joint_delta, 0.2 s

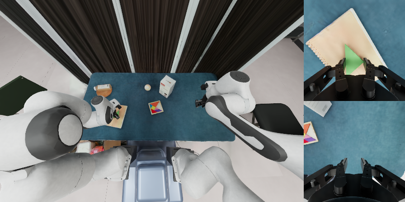R joints -144 41 132 -153 -34 119 -35, 358 -336 245, 0 0 -100, 6 -100 0, 36. L joints 18 4 -4 -167 0 170 9, 324 327 35, -1 -1 -100, -65 -76 1, 45. Camera 104 2 879, 40 1 -92, 3 -100 0

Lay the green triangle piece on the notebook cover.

R500500500500500500500501 L500518504504507519499460
